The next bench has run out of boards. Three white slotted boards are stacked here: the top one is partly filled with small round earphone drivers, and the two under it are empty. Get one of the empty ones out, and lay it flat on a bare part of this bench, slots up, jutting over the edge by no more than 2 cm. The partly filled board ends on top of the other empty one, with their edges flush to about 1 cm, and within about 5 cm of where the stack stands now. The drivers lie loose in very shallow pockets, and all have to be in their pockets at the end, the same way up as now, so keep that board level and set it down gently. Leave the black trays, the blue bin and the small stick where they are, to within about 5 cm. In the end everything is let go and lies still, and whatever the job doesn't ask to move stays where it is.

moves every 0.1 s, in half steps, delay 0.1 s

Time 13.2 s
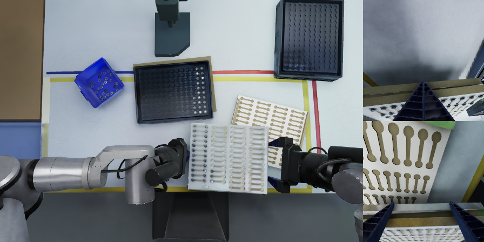C588 R566683220468595502491499400104e602612155 L500683226535593505507492599000e409602217

R408486499502492510500 L485476473497500486500e454492464
R400488499502492510500 L477476475499500486500e448486456
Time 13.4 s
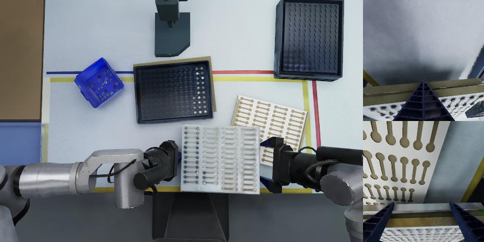C588 R560683220468595502493499400104e600614156 L494683225535594505505492600000e403600214

R408486503503492512500 L487478479499500488500
R410486502502494510500 L489476483499500486500
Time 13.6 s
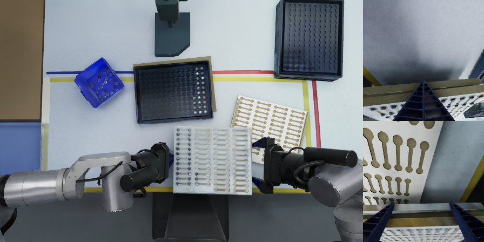C588 R554683220468595501494499400104e598616157 L487684223535594506504493600000e398598210

R402486501502494508500 L481474485499500484500
R410482502505492512500 L491478482499502488500
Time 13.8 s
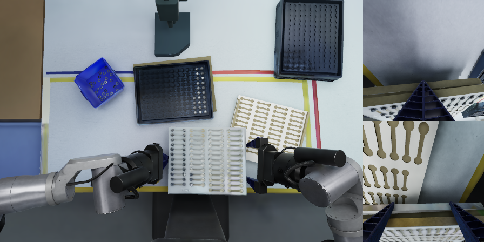C588 R548683220468595501495499400104e596618158 L482683223535593506503492600000e394595207

R416484502505494512500 L495478484499502488500
R406486501502494510500 L485476487501502486500
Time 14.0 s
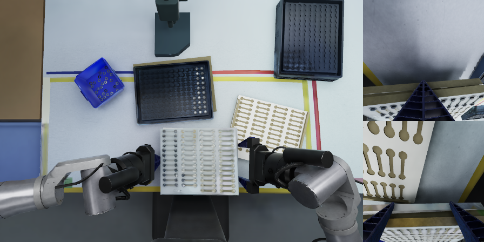C588 R543683220468595501496500400104e593620160 L477684222535593506502493600000e390592204

R394484501503494512500 L475482487499502488500
R404486501502494510500 L485482489499502486500
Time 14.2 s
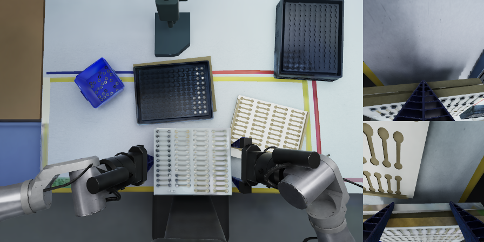C588 R536684220468595501496499400104e591622161 L470683222535593507502492600000e387587201

R414490502502494510500e477516523 L496488492499500486500e483484475
R418492504503494512500e481512521 L502494494499500488500e489494479
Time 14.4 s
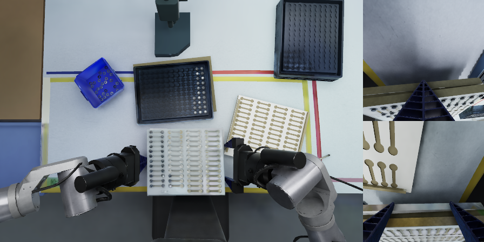C588 R532684220469595500497499400104e588623163 L466683221536593507502492600000e385584200

R432498503503496512500 L516496499501500488500
R438500503503498512500 L522498501501502486500
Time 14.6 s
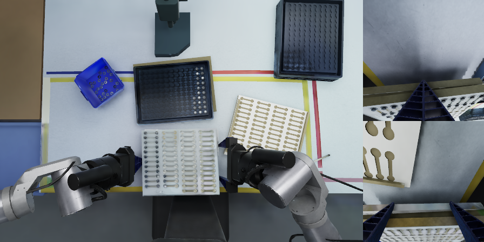C588 R528685220469595500498499400104e587624165 L461685221535593506502493600000e383583197

R448504501503498512500 L534500498501502486500
R454504500503498512500 L540502498501500488500
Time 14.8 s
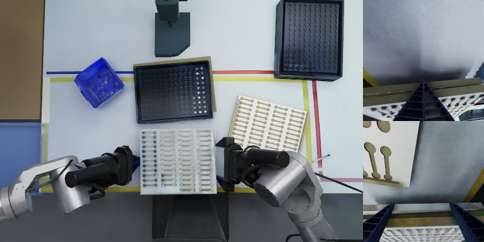C588 R525687220468595500498500400104e585625165 L459687221535593506502492600000e383582196

R464504500502498510500 L546500496499502486500
R466502500501498512500 L542496496499502486500
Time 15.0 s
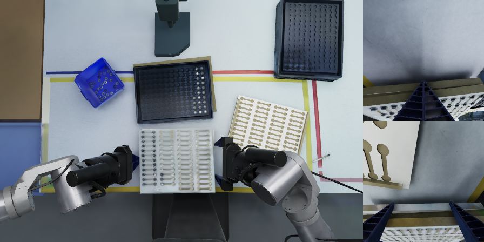C588 R525689220468595501498500400104e585625165 L458689221535594507501492600000e383584196

R468498502501498512500 L536494498501502486500
R474496501500498510500 L532494498501502488500
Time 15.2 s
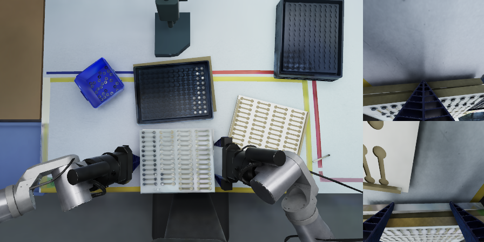C588 R525691220468595500498500400104e585625164 L458691221536593506502493600000e383584196

R478494499502498510500 L526494497500500490500
R484496499502500508500 L522494497500500490500
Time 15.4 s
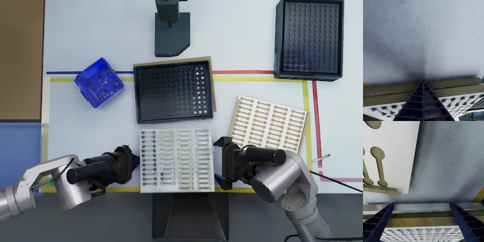C588 R524691220466594501498500400104e585625164 L458691221536593506502493600000e383584196

R488498499500500508500 L518494497500500490500
R490496500500498506500 L512496497500500494500
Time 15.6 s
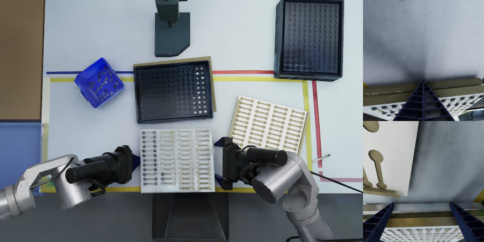C588 R525692220466594501498500400104e585625163 L459692221538592506502493600000e383584196

R492498498 L508498498
R496498498 L504498498
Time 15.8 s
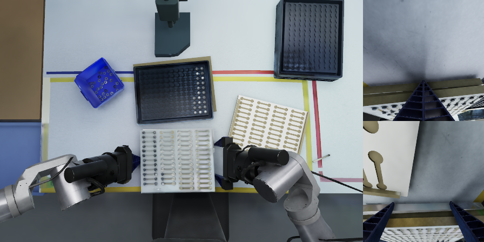C588 R525692220465594501498500400104e586625163 L459692221539592506501493600000e383584196

R500498500 L500498498
R504498500 L496500498
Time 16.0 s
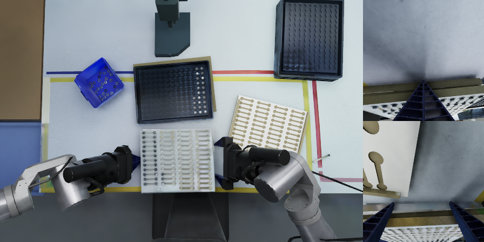C588 R525692220464593501498500400104e586625163 L459692221540592506502492600000e383584196

L496500500
hold
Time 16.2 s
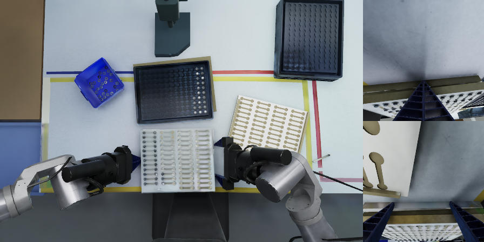C588 R525691220463593501499500400104e587624163 L459691221541591506502492600000e383583196

hold
hold
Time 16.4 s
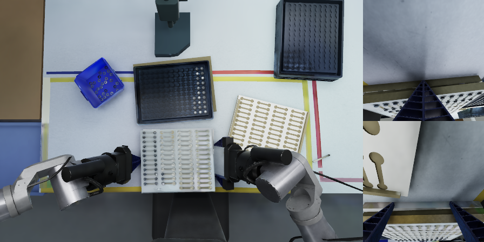C588 R525691220463593501499500400104e587624163 L459691221541591506502493600000e383583196

R504494502 L490496496500496500500
R508488506498496500500 L484492495
R502478508500494500500 L492486492498496500500
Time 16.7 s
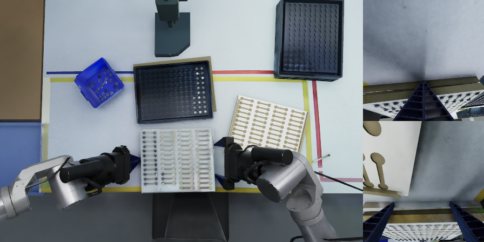C588 R525691220463593501499500400104e587624163 L458691221541591507501492600000e382583195

R495472512502494500500 L504482494498494498500
R486480507 L514488495
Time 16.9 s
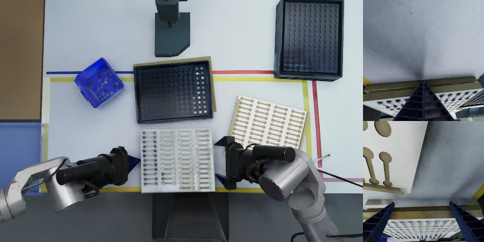C588 R526688221463593499501500400104e588624165 L456689220540591507499493600000e382581194

R484492507 L518496497
R478494501 L526496499
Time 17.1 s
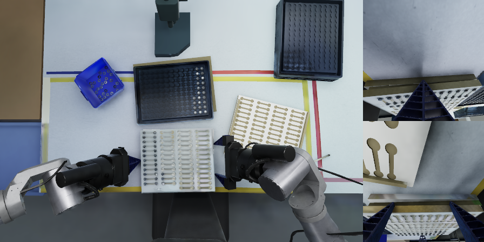C588 R525687221463593499502500400104e588624166 L457689220540591508497493600000e381580194

R474492499 L526492499
R476492499 L524492499
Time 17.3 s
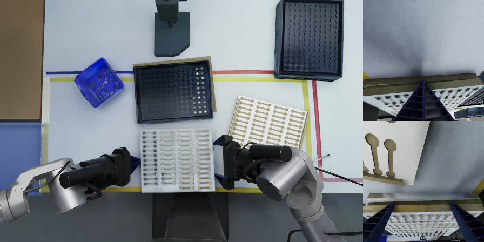C588 R524687221464593499502500400104e587625167 L458689220539592507497493600000e382582194

R474488499 L530488499502502496500
R470486499 L536484498502502494500
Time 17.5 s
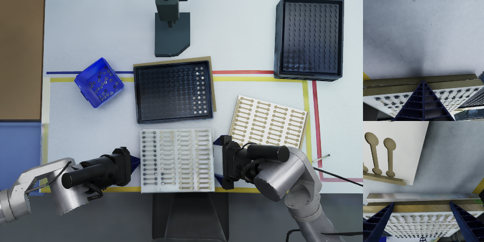C588 R524687221465594499502500400104e586625167 L458689220538592507497493600000e382582194

R466484500502496506500 L540482498502502492500
R468484502502496506500 L540482498502502492500
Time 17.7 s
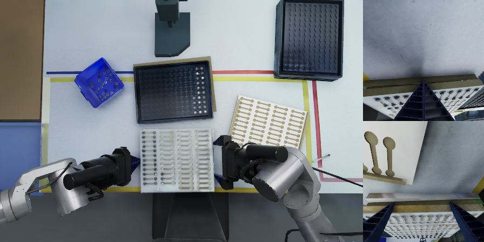C588 R524687221466594499501499400104e586625167 L458689220536593508497493600000e382583194

R466482500502498508500 L544478498502502490500
R464480498502498508500 L548476498501504488500
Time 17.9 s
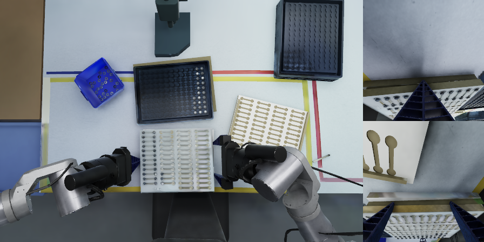C588 R524687222467594499502500400104e585625168 L458689220535593508497493600000e382583194

R464478498500496508500e503500512 L548474496501504488500
R464476498500496510500e505498514 L546470496501502488500
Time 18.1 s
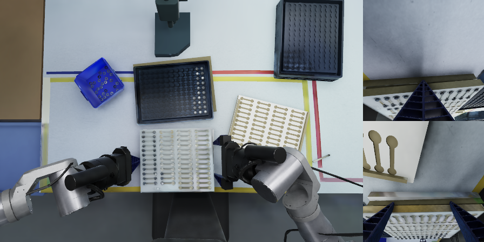C588 R524686221468595499501500400104e586625168 L458689221535593508497493600000e382583194

R464478500502496510500 L548472498501502486500
R464482498502498510500 L546476496501504488500
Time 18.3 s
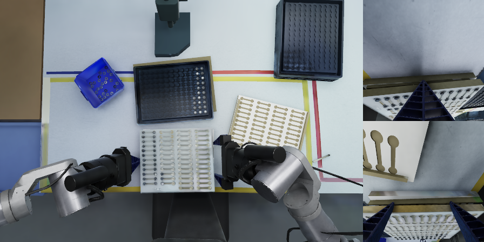C588 R524686222468595499502499400104e586625169 L458688220535593508497492600000e382583194

R464484498502496510500 L546478496501504488500
R464484498502496510500 L548478498501502486500
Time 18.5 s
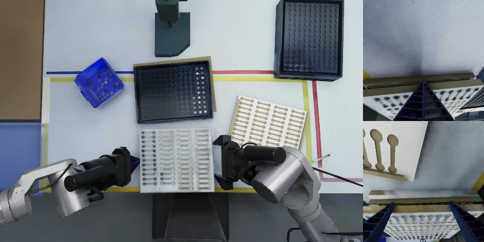C588 R524686221468595499501499400104e587625169 L458688220535594508497493600000e382582194

R466484500500498510500 L548478498501502486500
R466484500500498510500 L548478498501502486500
R466484498502496510500 L548478498501502486500
R466486498502496510500 L548478498501502486500
R464486498500498510500 L548478498501502486500
R470482497500498510500 L552472497501502486500
R476480497500498510500 L556466497501502486500
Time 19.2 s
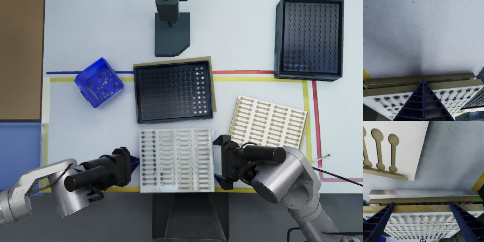C588 R524685222468595499502500400104e587625169 L458688220534594508497493600000e382582194

R488478499502498510500 L568464495501504486500
R498480498502498510500 L576464494501504488500
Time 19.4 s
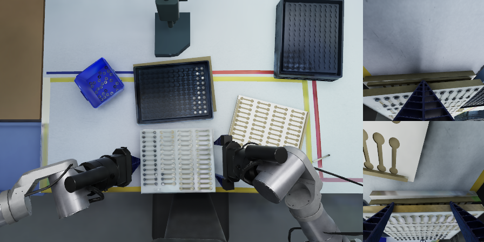C588 R525685221468595499502499400104e588624169 L459687220535593508497493600000e382583194

R510482498502498510500 L590466496501504486500
R518484499500498510500 L596470497501506486500
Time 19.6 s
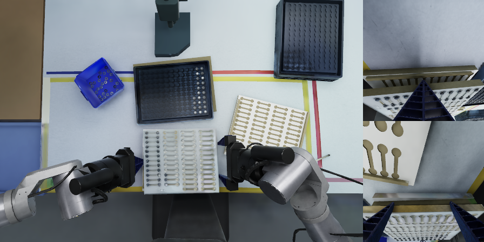C588 R528684221468595499502500400104e590623168 L462686220534594508497493600000e383585195

R526484499500500510500 L604472497501506486500
R532488498500500510500 L610472499501506486500
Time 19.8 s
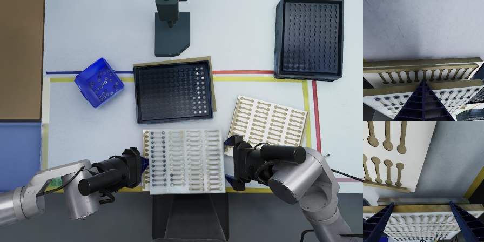C588 R532684221468595499502500400104e592622167 L466685220535594507497493600000e385587197

R538490498500502510500 L614472498501506486500
R538490498500502510500 L614474502501506486500e551566522
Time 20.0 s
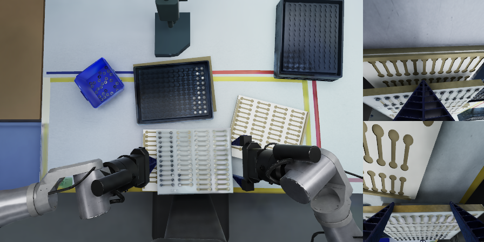C588 R541684221468595499502500400104e596618164 L475685220535594507498493600000e389594200

R514490499500502508500 L590476502501506486500e539548512
R512490499500502508500 L588476502501506488500
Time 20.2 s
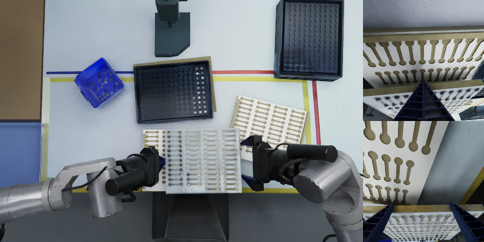C588 R548684221468595500500500400104e599616162 L482685221535593507499493600000e393599202

R524490501501502512500 L600478503501508488500
R522492501500502510500 L598474501501506486500
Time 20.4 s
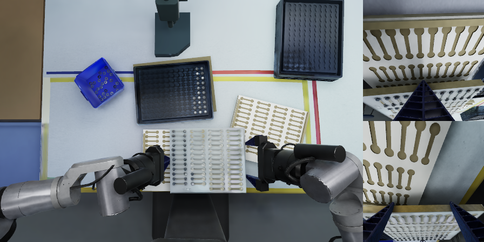C588 R551684221468595500500500400104e600615161 L485685221534594506500493600000e396602203

R516490501500504510500 L592476503501506488500
R526490503500504510500 L602476505501508488500
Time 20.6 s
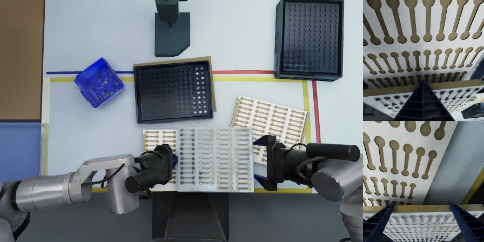C588 R558684221468595500498500400104e603612160 L493685223535594506502493600000e402606207

R522492503500504510500 L598474505499508486500
R520492505500504510500 L594476505499508488500e559530517
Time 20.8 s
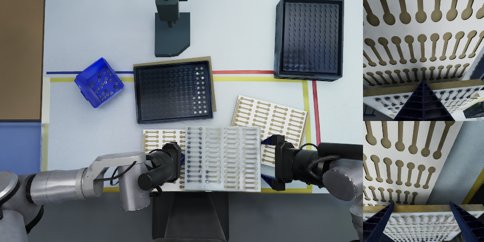C588 R565684222469595501496500400104e605610159 L499685224535593506503493600000e408609209

R526490509502506510500 L601476509501510488500e569532519
R522492507500506510500e500498494 L599472509499508486500
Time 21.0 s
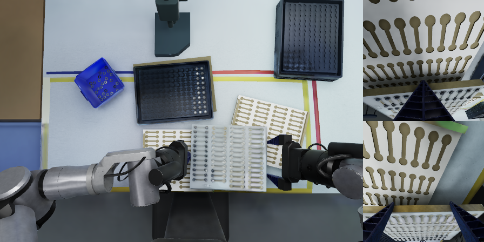C588 R571684222468595502495500400104e606609158 L505685226535594505505493600000e413611211

R519492511500506510500e498502500 L595474511499510488500
R525492515500506510500 L601476515499512488500
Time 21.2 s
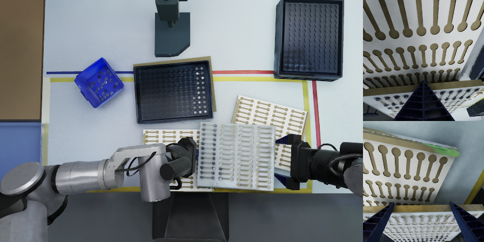C588 R577684222469595502492500400104e607607157 L511685228535593504507493600000e419613214

R517492515502506510500 L593474511499510488500
R515492519502506510500 L591474516499510488500e563508515
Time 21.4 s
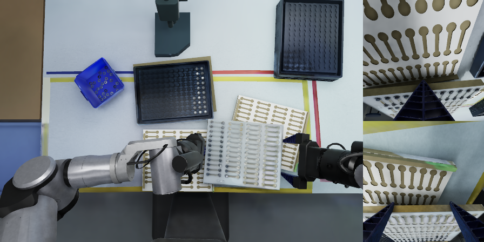C588 R582684223469595503490500401104e607607158 L517685230535594503510493599000e425613217

R519492525502506510500 L597476519499512488500e571506515
R511490523502504510500 L587474514499508486500
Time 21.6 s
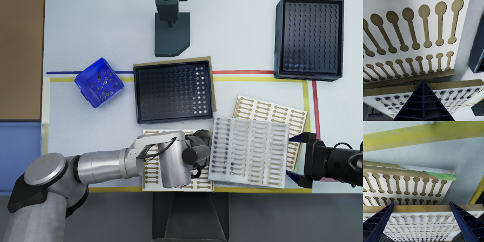C588 R586684224468595504488500401104e608606158 L520685232535594502513493599000e429614218

R507490528502506510500 L583474518499508488500
R514492533502508510500 L591474526499512488500
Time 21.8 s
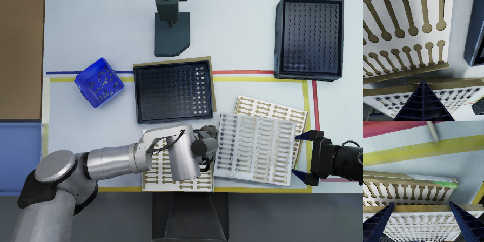C588 R592684226468595505485500401104e609605160 L527685236535594501515493599000e436613220

R503492528502506510500 L581470516499508486500
R493490530502504510500 L573474514497508488500
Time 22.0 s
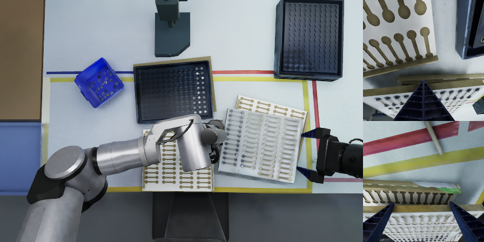C588 R596684228469595506482500402104e610605162 L532685241535594500518493598000e442612222

R500492536502506510500 L579478520497512488500
R500492542504506508500 L579476526499510486500
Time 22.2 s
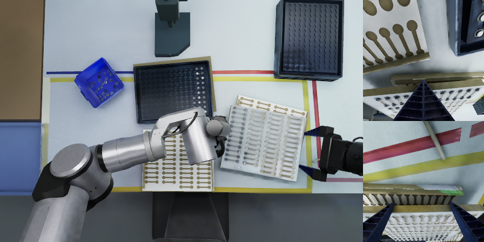C588 R599684230468595506479500402104e610605164 L535685244535594499521493598000e446611224

R490494541504506510500 L571478521497508488500
R482494535504504510500 L563480511497506488500
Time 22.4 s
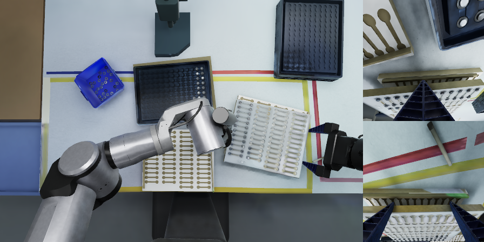C588 R602684233469595507477500403104e610605167 L538685249535594498523493597000e451609225

R479496529502502508500 L558480501497506488500e533478512
R473498521502498508500 L549482488497506488500e521482511
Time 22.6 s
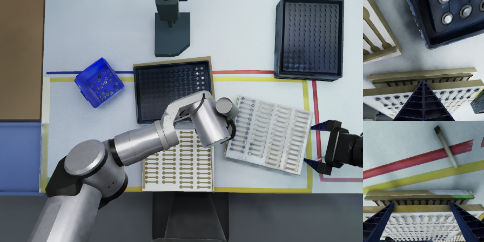C588 R603685235469595508475500403104e610605169 L540686252535593498524493597000e454607226

R471498517504498508500 L547482482499506488500
R471502511504498508500 L545488478497504488500
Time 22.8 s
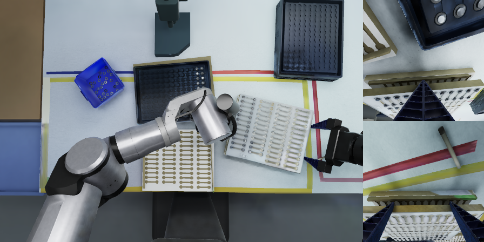C588 R604685236469595508474500403104e610605170 L540686253535593498525493597000e455605227

R471506511502498510500 L541490478497502488500
R476508507502498510500 L537492478497502488500
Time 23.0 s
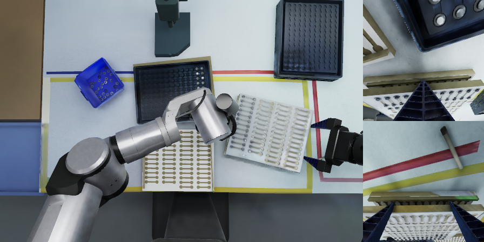C588 R604686236469595509475500403104e610605170 L540687253536593498525493597000e455606227

R478504509502498508500 L531492482498504490500e504494504
R480502507502500508500 L525492487498502490500e500490508
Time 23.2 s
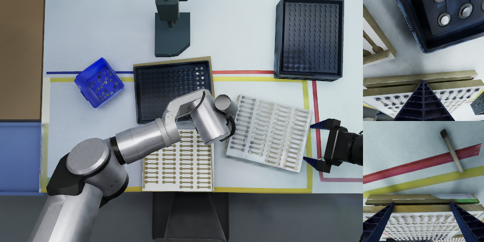C588 R604687236468594508475500403104e610606170 L540688252537593497525493597000e455606227

R484502507502500508500 L518492491500502492500
R488502505502500506500 L514492493500502492500
